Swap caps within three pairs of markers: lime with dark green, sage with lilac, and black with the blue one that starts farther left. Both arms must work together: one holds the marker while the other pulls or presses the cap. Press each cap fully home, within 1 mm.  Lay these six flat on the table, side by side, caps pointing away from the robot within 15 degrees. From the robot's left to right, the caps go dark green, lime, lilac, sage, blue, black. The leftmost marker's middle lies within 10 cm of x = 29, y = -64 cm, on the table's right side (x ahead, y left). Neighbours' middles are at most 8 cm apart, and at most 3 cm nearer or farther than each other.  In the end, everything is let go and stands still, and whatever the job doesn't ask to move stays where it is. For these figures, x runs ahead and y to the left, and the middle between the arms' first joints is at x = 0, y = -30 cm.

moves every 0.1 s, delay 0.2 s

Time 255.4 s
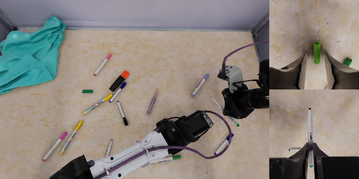C570 R578665290467592523579514559009 L538686269535592519550499413033

L500507498
L500507498
L500507498
L500507498
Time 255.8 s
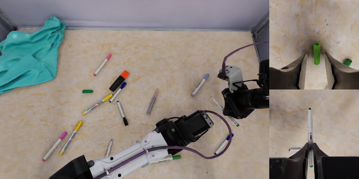C570 R578665290467592523579514559009 L538686269535591520550499413033

L499507498
L499507498
L499507498
L499507498
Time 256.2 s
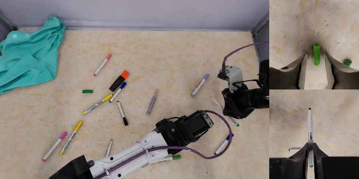C570 R578665290467592523579514559009 L538686269536591520550499413033

L499507497
L498507498
L498507498
L498507498
L498507497
L498506497500500502467
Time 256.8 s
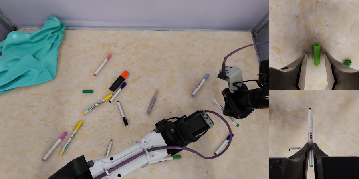C570 R578665290467592523579514559009 L538686269536591520550499413033

L498506498500500502467
L497505497499500502479
L495505498499500503490
L495505498499500503490
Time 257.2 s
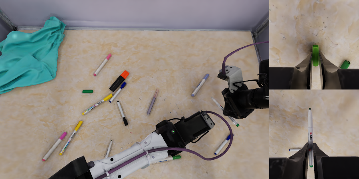C570 R578665290467592523579514559009 L539686269537590521550500413011

L495505498499500503490
L495503498
L495501498
L495492498
L495482498
L494468499500501503490
L494453500501502502490
L500453503
L495450507507506500490
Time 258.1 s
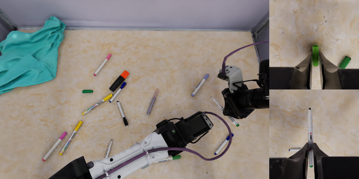C570 R578665290467592523579514559009 L537685268533592519550500413011

L488449509511510501490
L480449512516515502490
L476446515520519501490
L473447517523522500490
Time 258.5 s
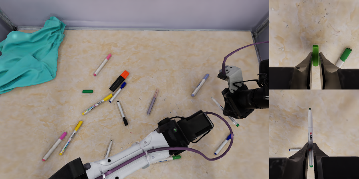C570 R578665290467592523579514559009 L534682268529594519546504411011

L477451521525523498490
R494500498499499501492 L479456524526524497490
R487500495499497502492 L481460527526523496490
R474501489497494504492 L484462527526523494490
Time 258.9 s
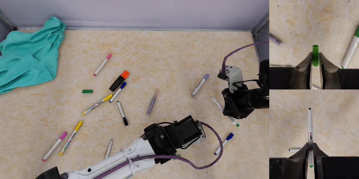C570 R578665290467592523579514559009 L522677268526593526526519405011

R462502484496491505492 L487461529526521492490
R462502485496491506492 L493460529523517491490
R460502484496491506492 L496459529522515490490
R460502484496491506492 L498460528522515489490
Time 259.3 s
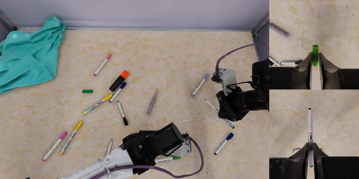C570 R572666287464591519575517564009 L512677269530589533504534406011

R457502482495490506492 L494463526521515490490
R454502481495490507492 L492463525521515490490
R454502481494490507492 L495461526521515489490
R456502481494491507492 L496461524521516488490
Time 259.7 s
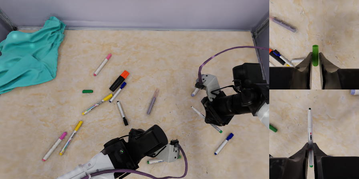C570 R560666283458590511567523571009 L506677272536584540491546412011

R455501481494490507492 L497463523521516487490
R455502480493490507492 L498464522521517487490
R456503480492490506492 L499464521520517487490
R454505481492491506492 L500464521520518486490
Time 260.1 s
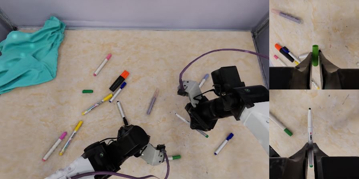C570 R547667277452588502557529577009 L498677276543578545481557420011

R454507483491491505492 L501464520521518485490
R456508486491492505492 L501465519520518485490
R460509494492494504492 L508464516519516486490
R465505503495497504492 L515462515517514486490
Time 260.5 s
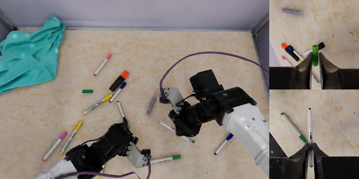C570 R534667271449585491546536581009 L491678278552571547473566430011

R468502510498498503492 L519461513515512487490
R472500512500499503492 L517463512513509488490
R475500512501499503492 L514465511511507489490
R480501511501500503492 L512467511510506490490
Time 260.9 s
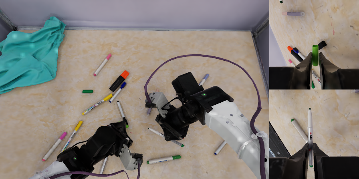C570 R525669268449584483541542581009 L491678279561565546469573438011

R482501512501500503492 L513468510509504491490
R482501513501500503492 L513468510508503491490
R481501514501500503492 L514469509507503491490
R480501514501500503492 L515470507507503492490
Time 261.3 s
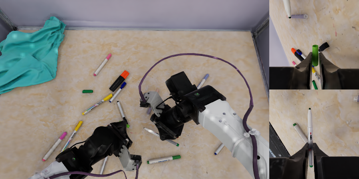C570 R522670268449584482541542581009 L492677279564562546469575442011

R482501513 L515471506507503492490
R485501512 L514472507506503492490
R487501511 L513472507506502493490
R489500510 L512473507506502493490
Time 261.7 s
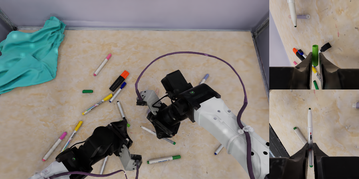C570 R519670269448584482541543581009 L492677280564561547470576443011

R489500510 L512473507506502493490
R489500510 L512473507506502493490
R489500510502499502492 L511474507506502493490
R491501508 L511476506505502494490
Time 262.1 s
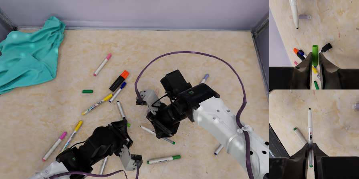C570 R519670270448584482541543581009 L493676280565560547470577443011

R494500504 L509481505504502495490
R498500502 L507488504502501497490
L503496502
hold
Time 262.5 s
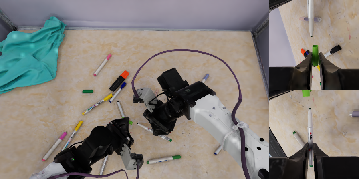C570 R517670272447583483540542581009 L495670281568554549474581447011

L499502499
L499502500
L499502500
L499502500
L499502500
L499502500
L499502500
L499502500
L499502500
L500503500
L501503500
L504504501
L506505501
L506507501
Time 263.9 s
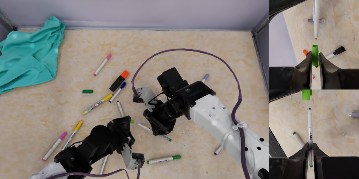C570 R516670272447583483539542582009 L496669282569553549475581448011

L505508501
L502507501
L501506501
L500506501
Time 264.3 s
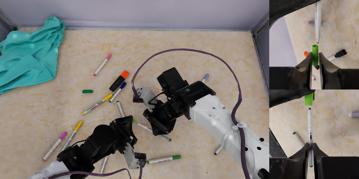C570 R516670272447583483539542582009 L498669282570553548474581448011

L499507500
L499507500
L499506500
L499505501
L499503501
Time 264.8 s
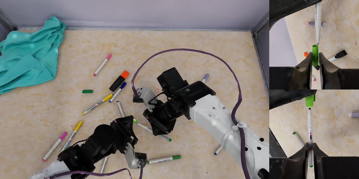C570 R516670272447583483539542582009 L498669282570553548474581448011

L499501501
hold
hold
hold
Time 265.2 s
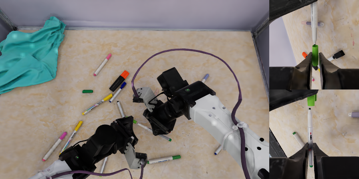C570 R516670272447583483539542582009 L498671282569554548473581447011

L501499499501501500490
L502500498
L504500496
L505500494500503500490
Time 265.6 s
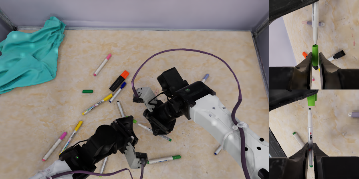C570 R516670272447583483539542582009 L498670282569554548474581447011

L504501494
L503501496
L502501497
L501501498
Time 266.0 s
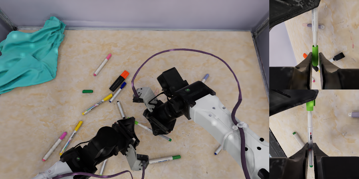C570 R516670272447583483539542582009 L500670281570554547473581448011

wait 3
L502501499
L504501498
L509501496500499500490
L513500495
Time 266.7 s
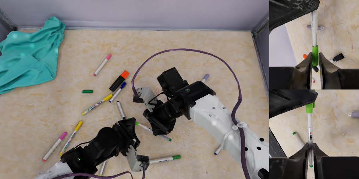C570 R516670272447583483539542582009 L500670280570554547473581448011

R500500500500501501492 L515500494
L513500495499499499490
L508500498
R498500499501501502492 L508500498498501498490
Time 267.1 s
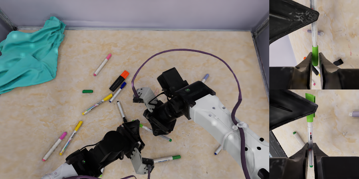C570 R517670272447583482540543581009 L504670278570553547473581449011

R498500499501501503492 L510500497498503497490
R498500499501501504492 L513499495498504497490
R498499499501500504492 L512498495498504497490
R497497499501500504492 L514496494499505496490
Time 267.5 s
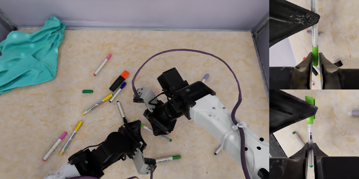C570 R517671272447583483540542581009 L505671278570554548474581448011

R496495499502500504492 L515494494499506495490
R496495499502500504492 L515494494499506496490
R496495499501500503492 L515494494499506496490
R496496500 L513495493499506496490
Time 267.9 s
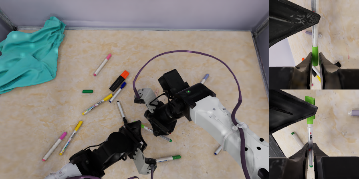C570 R517672272447583484541542581009 L505672278570554547474581447011

R496497500 L512496493499505497490
R496497500 L512496493499506497490
R496497500 L512496493499506497490
R496497500 L512496493499505497490
R496497500 L512496493499505497490
R496497500 L511496494499505497490
R495497500 L510496494499505497490
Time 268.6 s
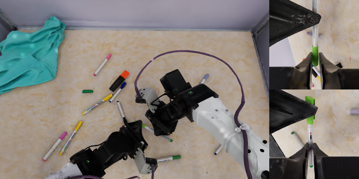C570 R518671272446583485541542581009 L506671278570553547474581447011

R494497501501499503492 L508496495499504497490
R494497501501499503492 L507496496499503497490
R495498502 L504497498
R495498502501499502492 L504497498
